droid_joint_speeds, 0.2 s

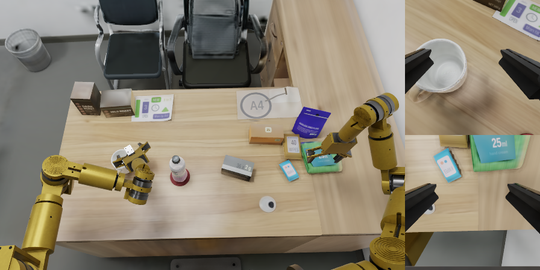R joints -47 39 86 -99 56 135 28, 440 -474 200, 2 -1 -100, -3 -100 1, 91. L joints 10 71 22 -98 -46 98 -136, 550 319 116, 56 36 -75, 54 -84 0, 90. Camera 9 -7 1324, 45 0 -89, -3 -100 -2

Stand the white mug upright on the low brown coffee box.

[0.00, 0.00, 0.00, 0.00, 0.00, 0.00, 0.00, 0.00, 0.00, 0.00, 0.00, 0.00, 0.01, 0.01, -0.02, 0.00]
